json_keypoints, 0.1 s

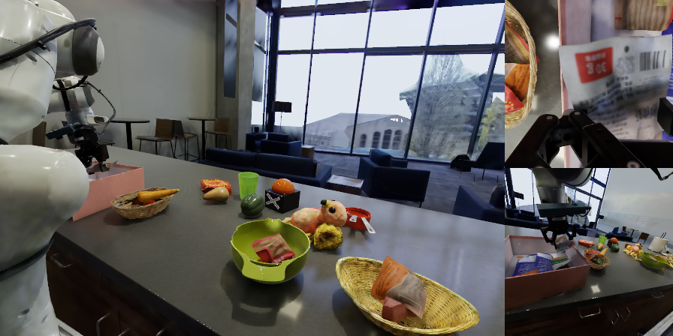R 459 459 126, 3 -27 -96, -8 96 -27, 67. Camera -127 -444 382, 89 39 -23, 41 -91 4
{"arm": {"points": [455.9, 490.7, 241.8, 462.7, 416.9, 137.9, 455.5, 500.2, 114.6]}}

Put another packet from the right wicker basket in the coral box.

{"arm": {"points": [460.7, 500.9, 222.3, 466.8, 429.5, 116.9, 459.1, 512.5, 95.4]}}
